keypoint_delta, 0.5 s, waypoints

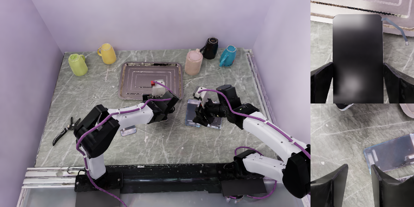R 169 843 426, -71 63 32, 47 7 88, 39. L -3 893 507, -8 65 76, 99 -2 12, 78. Camera 965, -1 86 51, 100 2 0

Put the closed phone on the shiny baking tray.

R500500501499500494502501502 L525492593483493495565495517
